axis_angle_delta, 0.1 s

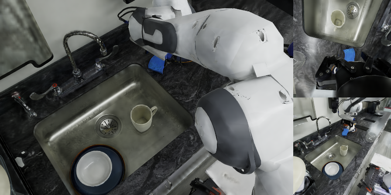R 625 -227 130, 8 5 -100, 97 24 8, 87. Camera 173 177 855, 40 -31 -86, -62 -79 0

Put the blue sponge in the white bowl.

position: 4.3 -6.7 -2.6; rotation: -0.25 0.45 -0.86 7.9; gripper: 8.7
